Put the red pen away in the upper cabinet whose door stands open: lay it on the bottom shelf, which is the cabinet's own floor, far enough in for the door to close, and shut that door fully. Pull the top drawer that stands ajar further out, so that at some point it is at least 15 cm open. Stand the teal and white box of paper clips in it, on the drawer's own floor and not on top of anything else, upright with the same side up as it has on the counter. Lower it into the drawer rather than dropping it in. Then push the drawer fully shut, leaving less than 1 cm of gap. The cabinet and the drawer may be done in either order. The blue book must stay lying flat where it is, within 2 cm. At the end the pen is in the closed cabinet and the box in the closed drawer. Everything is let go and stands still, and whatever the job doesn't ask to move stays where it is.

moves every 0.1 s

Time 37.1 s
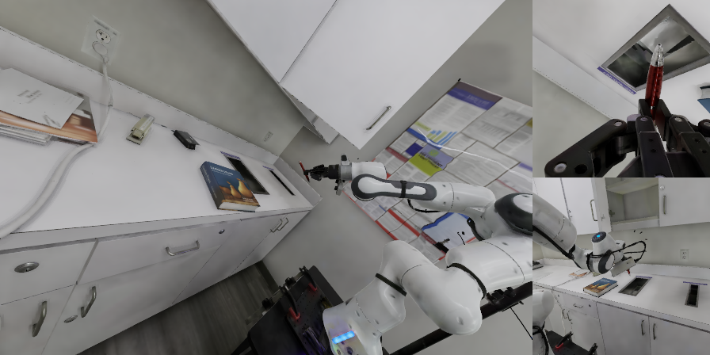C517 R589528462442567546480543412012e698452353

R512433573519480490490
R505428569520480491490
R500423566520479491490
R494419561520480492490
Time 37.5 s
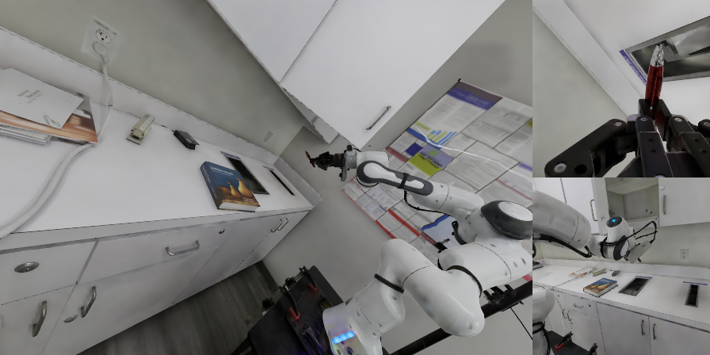C517 R590511477438564545501558419012e705461363

R489416557520480493490
R484413551520481495490
R481412547521482496490
R478410542520483498490
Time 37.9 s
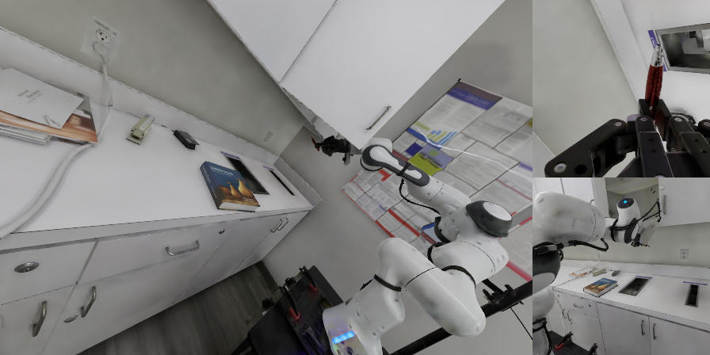C517 R584490488431558543517571431012e705467374

R476409538520484498490
R474408534520486500490
R472407531519487501490
R471407526519488502490
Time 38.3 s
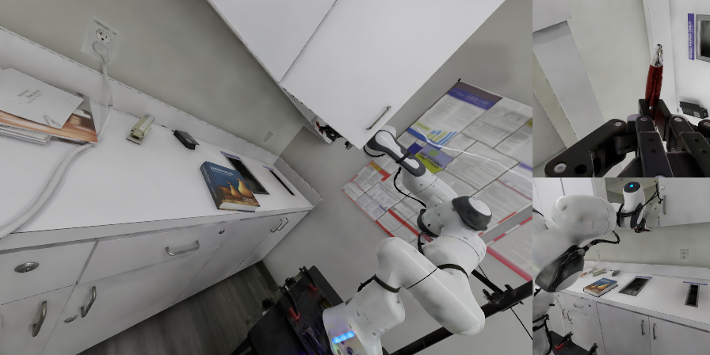C517 R575469495424551541525581446012e699470383

R471406523519489502490
R474413520517490502490
R478419517515492503490
R484431514513494502490
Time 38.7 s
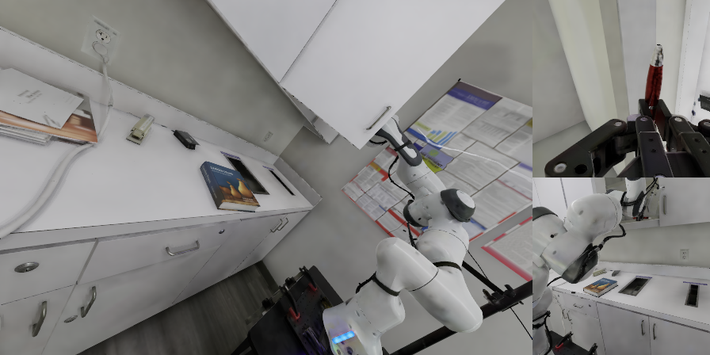C517 R565451498419543539527587459012e689471391

R489439511511496502490
R497452509509497501490
R502461508507499501490
R506468506506500500490
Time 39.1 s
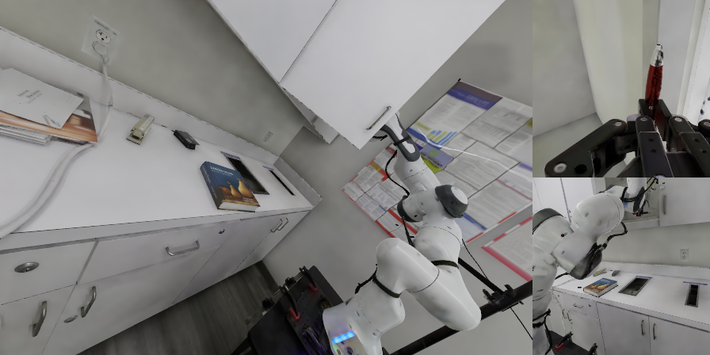C517 R561445499417541538527589464012e684471394

R507471505505500500490
R507471504505500500490
R507471503506500500490
R506473503505500500490
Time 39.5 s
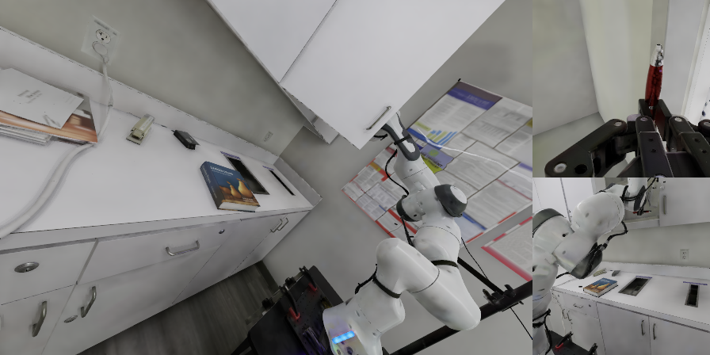C517 R562442500416539539527590466012e683471394

R506479502503501500490
R506485501
R504493500
R502499500
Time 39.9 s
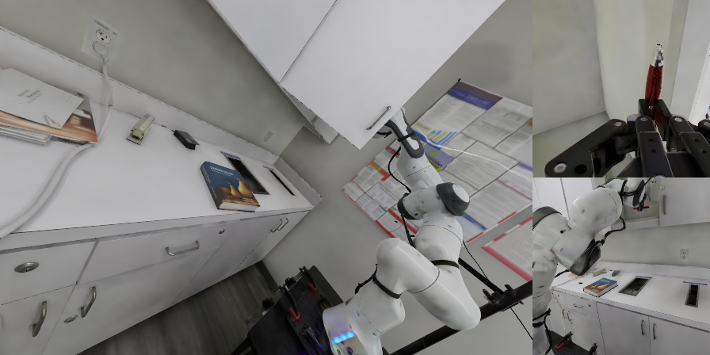C517 R563437500417538540527591468012e682470393

R501503500
R501504501
R501504501
R501504501
R501504501
R501503500
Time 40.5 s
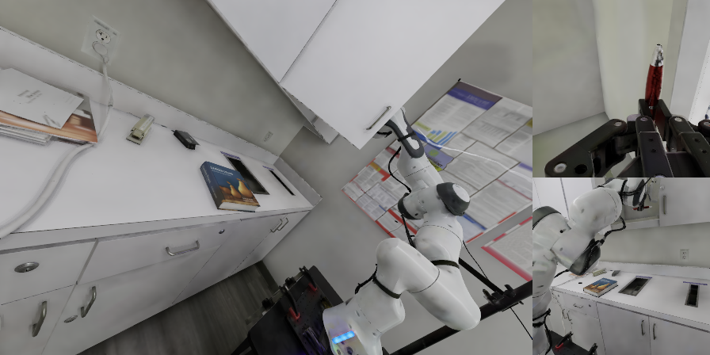C517 R563437501417539540527591468012e682469393

R500502500
R500502499
hold
hold
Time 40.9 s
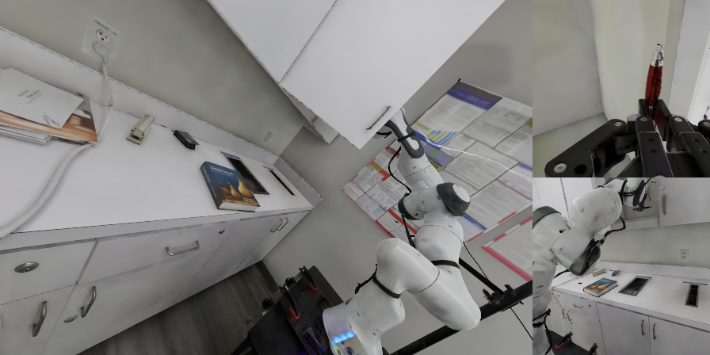C517 R563438501417539540527591468012e682469393

R495500502
R490499504
R477499510501500499490
R465498516
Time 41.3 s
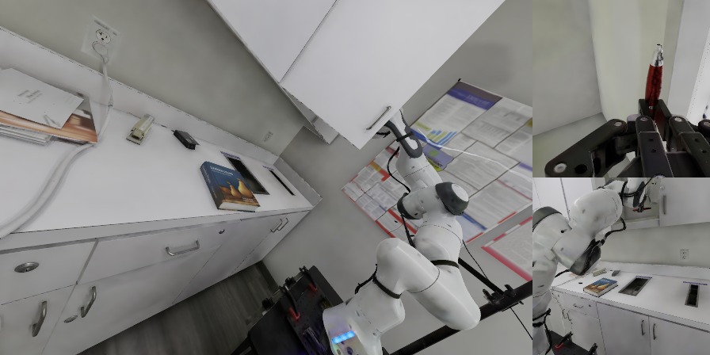C517 R561439501417540539528590467012e679470394

R452497524502501498490
R446495528503501497490
R451496528504502496490
R459496525504502495490
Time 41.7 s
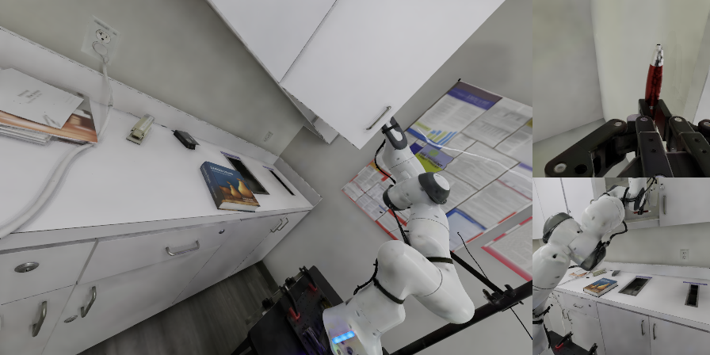C517 R545442507417541539529590468012e664472398

R476501520504502496490
R490506516503502497490
R499510512503502498490
R503512511502502498490
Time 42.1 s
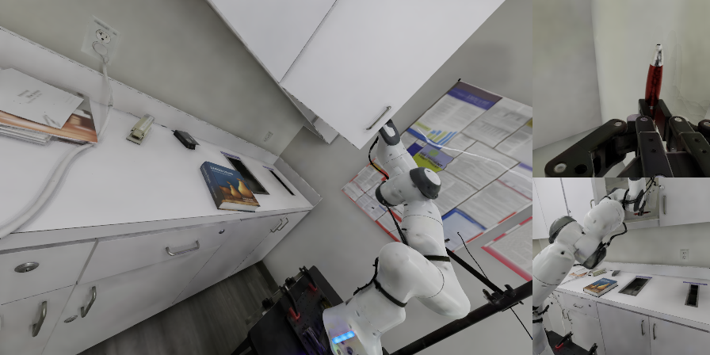C517 R540443510419542540530590468012e656474400

R502511508
R500511505
R499507503503501499490
R499504503503501500490
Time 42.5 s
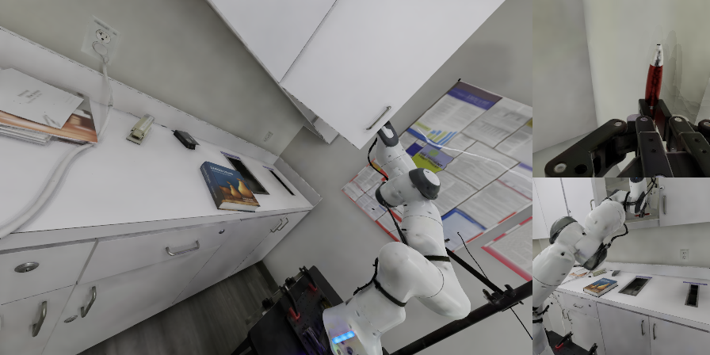C517 R541446511419543540531589468012e657474400

R499502503503501500514
R499500503503501500511
R498500502503501500511
R498499502
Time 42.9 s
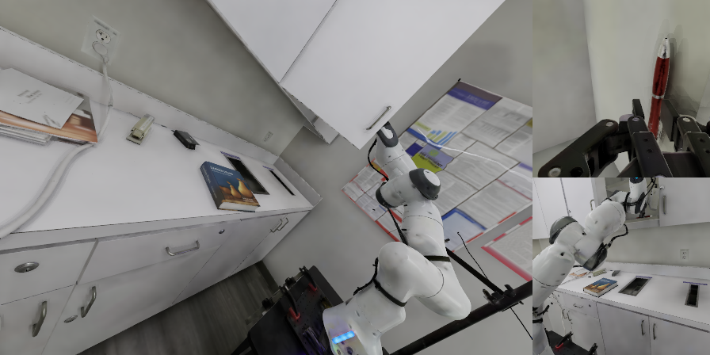C517 R541446511419542541531590469023e657474400

R498500501
hold
hold
hold
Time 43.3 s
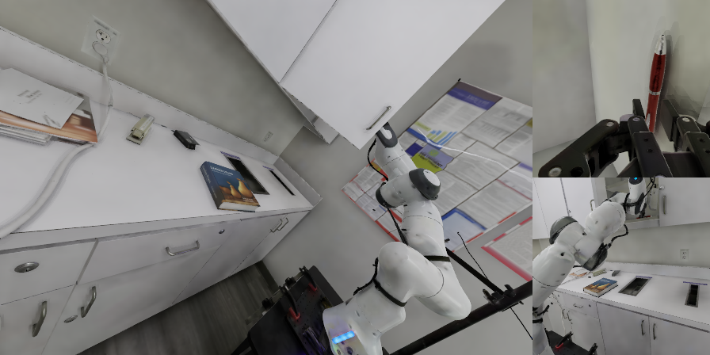C517 R541447511420542542531590470023e657474400

hold
hold
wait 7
R504498497
R509495494
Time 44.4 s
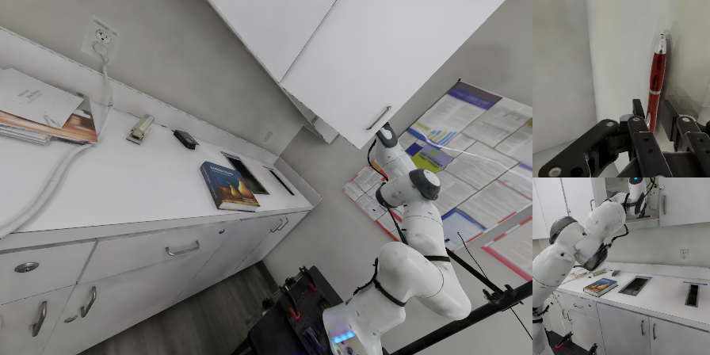C517 R541446511419541542531590470023e659474400

R523490488
R536486482500499500500
R554491479500499501500
R566498476501499501500
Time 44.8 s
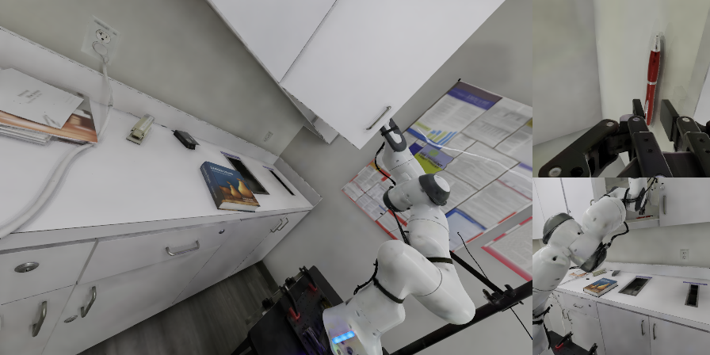C517 R552441507418539542529591471023e670473398

R570514476500498502500
R569528476500497503500
R562543475500495503500
R555552475501493504500
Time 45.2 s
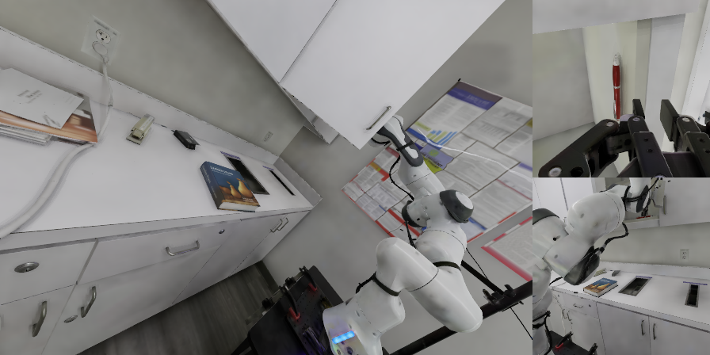C517 R575447503418539543528591470023e693473390

R546559470501492504496
R539562467501492504500
R529564460500493502494
R523565456500493500500
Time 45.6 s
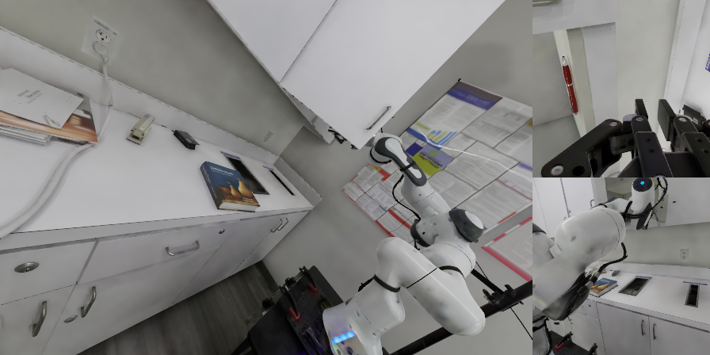C517 R588465495416538539528591470017e711482383

R515565450500494498495
R510564447500495496500
R504563445499496494500
R501562443499497493500
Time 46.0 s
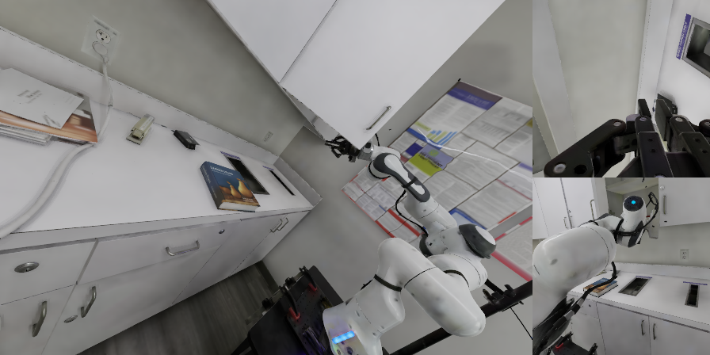C517 R592484479417543535534590471013e722487374

R497561443498498492500
R495560442497499491500
R493558442496500490495
R492557443496501489495
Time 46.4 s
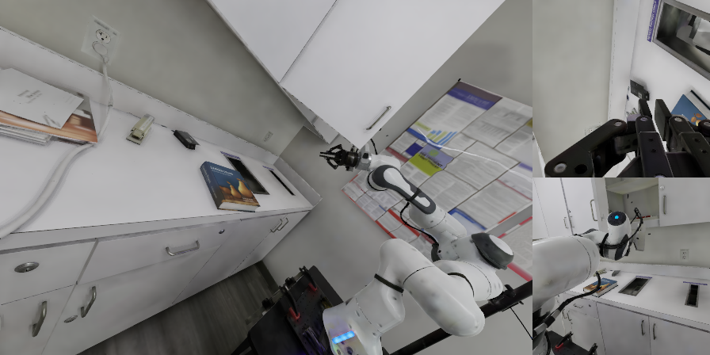C517 R589500461419550531542586471010e727486364

R490556444497503488494
R488556445497504487500
R486554445497505486500
R484553446497506485500
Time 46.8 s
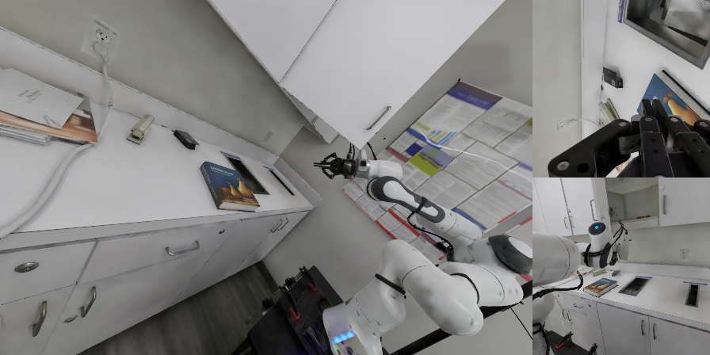C517 R583514440424558530550581468006e725478355

R481548447499508484495
R478544447500509483495
R475535451502511483500
R473527455503513484500
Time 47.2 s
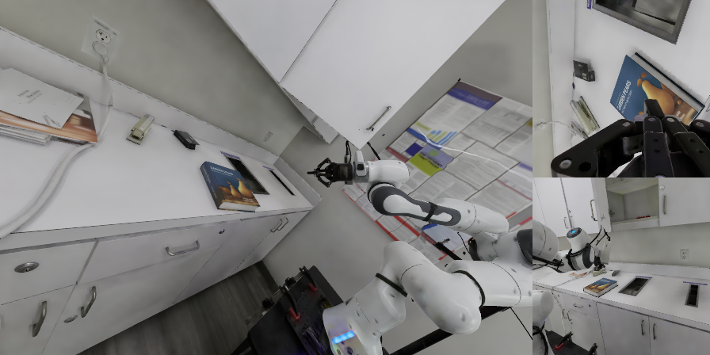C517 R575523420435568534559573466001e715463344

R471509467505515487500
R469494475507516489500
R467470488511518493500
R467451498514520495500
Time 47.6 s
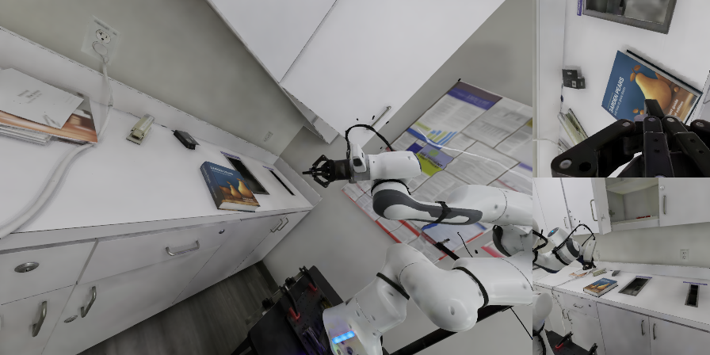C517 R565522407448571547561570463001e701452333

R468433511516520498500
R469423519516520500500
R472419526516518502500
R474418529516517504500
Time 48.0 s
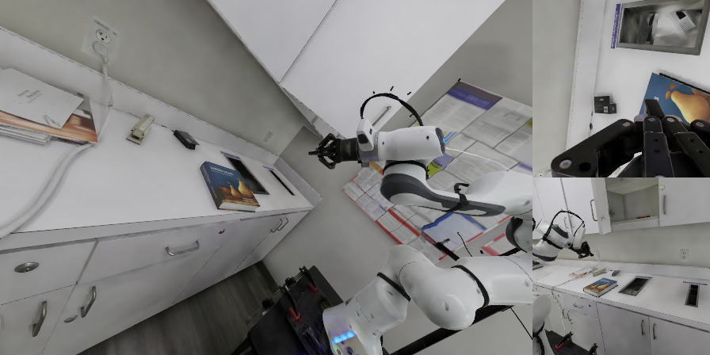C517 R557501408457561567555576466001e693448326

R476418532515516505500
R478418533514515505500
R481418536513513506500
R482418538512512506500e466489500
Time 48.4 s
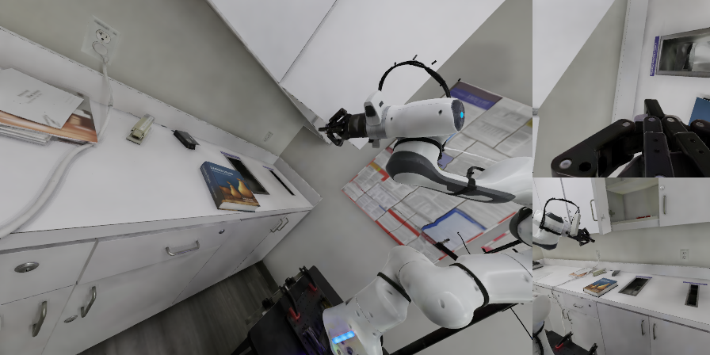C517 R552479415462547580547584472001e687446324

R487426538510510505500e469490501
R490433537508509504500
R494449531505507503500
R496461526503505502500
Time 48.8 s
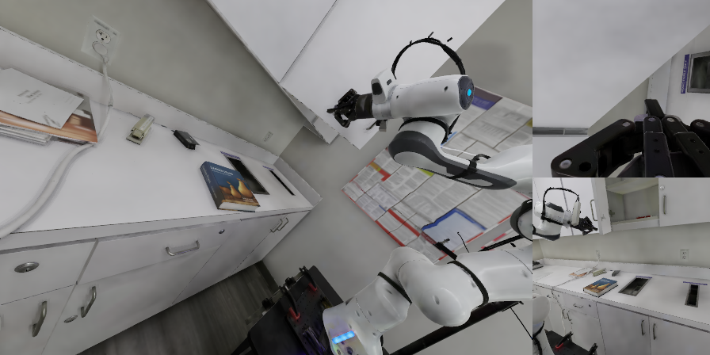C517 R549462423465539585541588477001e681444324

R498475519501504500500
R499483514501503499500
R500488511
R501489510
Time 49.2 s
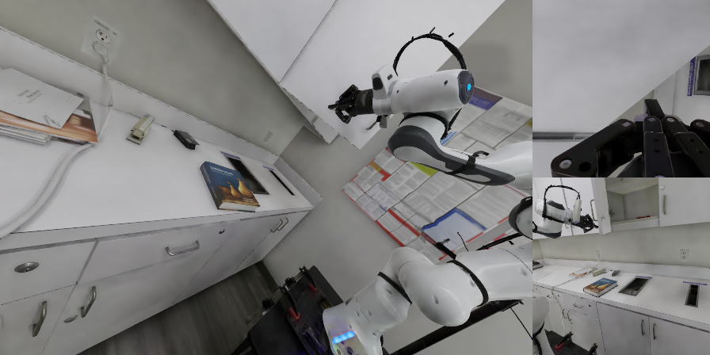C517 R549459424465538586540589477001e680444324

R502489509
R502489509
R501491508
R500495506
